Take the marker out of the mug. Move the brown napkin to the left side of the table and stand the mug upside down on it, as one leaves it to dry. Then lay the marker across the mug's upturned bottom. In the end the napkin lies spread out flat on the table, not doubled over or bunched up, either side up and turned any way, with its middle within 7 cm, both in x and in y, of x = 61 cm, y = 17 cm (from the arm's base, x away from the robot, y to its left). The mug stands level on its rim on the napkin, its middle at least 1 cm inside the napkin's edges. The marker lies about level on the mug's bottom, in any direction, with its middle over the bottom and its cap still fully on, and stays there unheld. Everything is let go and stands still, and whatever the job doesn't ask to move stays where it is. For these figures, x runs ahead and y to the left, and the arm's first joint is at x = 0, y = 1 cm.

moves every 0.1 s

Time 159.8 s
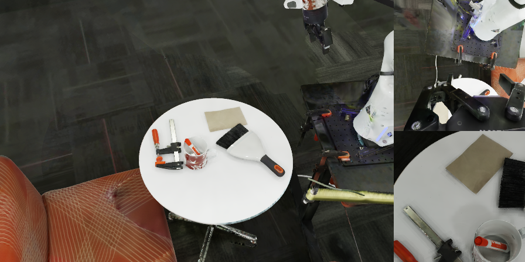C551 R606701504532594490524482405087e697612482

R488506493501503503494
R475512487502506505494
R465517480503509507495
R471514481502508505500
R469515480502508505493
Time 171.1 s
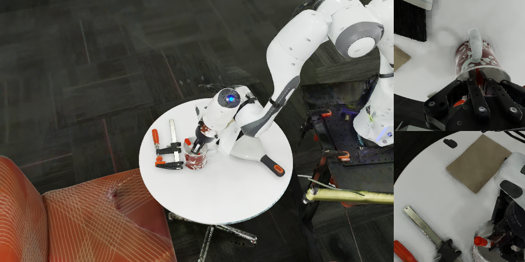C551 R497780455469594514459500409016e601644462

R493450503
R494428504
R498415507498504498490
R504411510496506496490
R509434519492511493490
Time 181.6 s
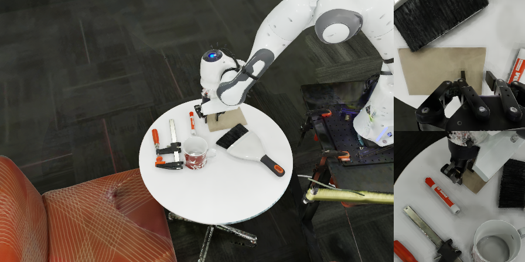C551 R514793502501600501403501476044e598648482

R492511498
R492508498498499501495
R493506497498499501495
R493504497
R493504497
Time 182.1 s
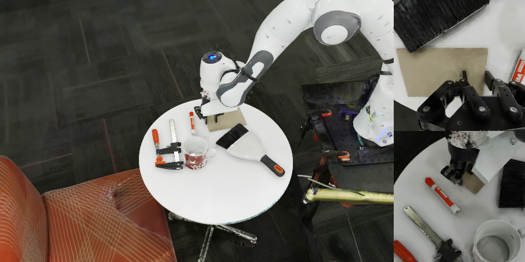C551 R514794502501600502403501476039e597649482

R493504497
R493504497
R494504498
R496504498
R498504499
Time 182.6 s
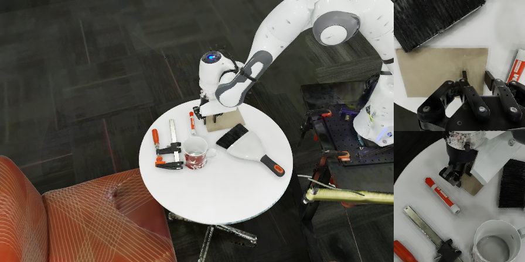C551 R512794502500600501403500476039e597650482

R499504499
R500503499499500499460
R500503499499500499460
R501504499500500499462
R502504499500500499462
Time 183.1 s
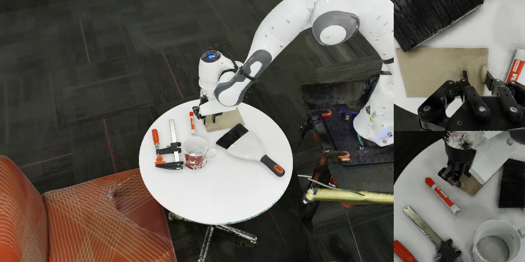C551 R511794502500600500403500475037e596650483

R502504499500500499462
R502504499
R502504499
R502504499
R502504499
R502504499
R502504499
R502504499
R502504499
R502504499
R502504499
R502504499
R502504499
R502504499
R502504499
R505505500500500499471
R509506501500500498479
R511506502500500498489
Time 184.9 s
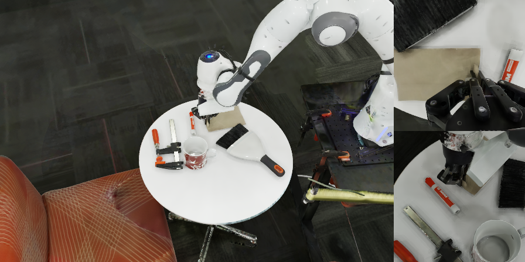C551 R509794501499600499403499475009e596651483

R511505502500500498491
R511505502500500498491
R511505502500500498491
R510493507
R509482512
R512462513
R515442514
